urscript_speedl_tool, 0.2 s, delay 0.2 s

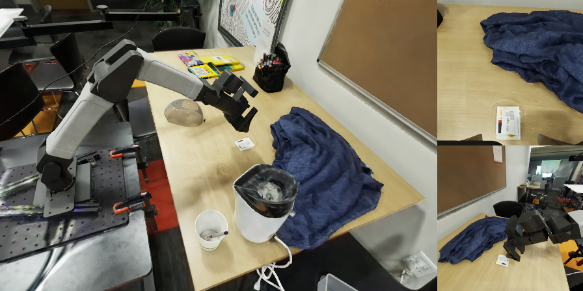R 127 529 636, 71 61 35, 44 1 -90, 74. Camera 662, 5 72 70, 100 -7 0

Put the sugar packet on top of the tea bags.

speedl(in_tool([-0.020, 0.000, 0.007, -0.02, -0.04, -0.02]), a=5)
rq_move(0)
